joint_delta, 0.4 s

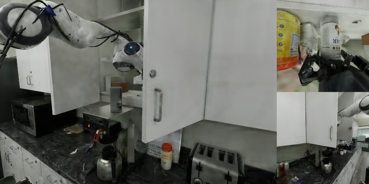R joints -10 28 6 -84 73 163 -84, 865 -91 651, 88 21 -42, -23 97 0, 89. Camera 111 -585 688, 76 64 -14, 64 -76 1

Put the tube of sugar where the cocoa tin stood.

R498502501503499498498447
